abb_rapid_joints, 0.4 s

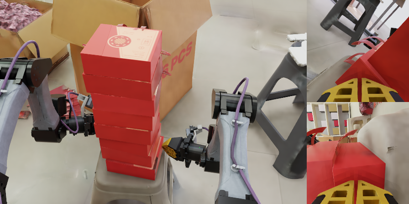R joints -2 174 76 62 -74 56, 410 -86 -161, 26 95 -16, -5 -15 -99, 0. L joints 5 162 66 65 71 -8, 431 110 -99, 37 -92 -17, -70 -39 60, 0. Camera -218 -122 618, 73 9 -68, 13 -99 1
T_ROB_R: MoveAbsJ [-1.9,173.7,75.8,61.6,-73.8,55.6], vmax, fine, tool0;
T_ROB_R: g_MoveTo 0.0;
T_ROB_L: MoveAbsJ [4.7,161.6,66.4,64.6,70.6,-8.3], vmax, fine, tool0;
T_ROB_L: g_MoveTo 0.0;

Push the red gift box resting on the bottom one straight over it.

T_ROB_R: MoveAbsJ [-1.9,173.8,75.7,61.5,-73.9,56.0], vmax, fine, tool0;
T_ROB_L: MoveAbsJ [3.6,162.9,66.9,63.5,71.2,-8.0], vmax, fine, tool0;
